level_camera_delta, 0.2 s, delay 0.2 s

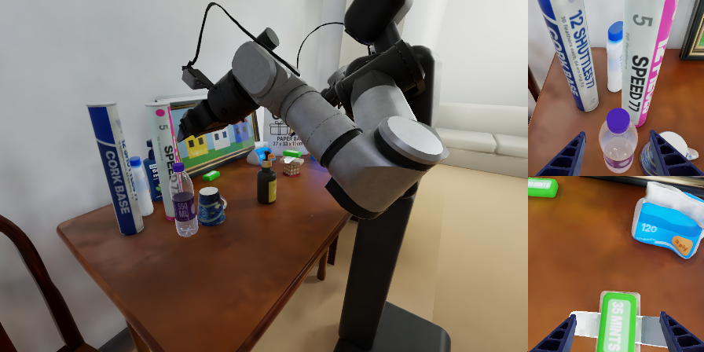R 140 268 1111, -67 69 26, 36 0 93, 67. L -192 154 599, -72 50 48, 55 0 83, 52. Camera 476, 0 40 92, 100 0 0

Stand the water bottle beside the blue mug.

done
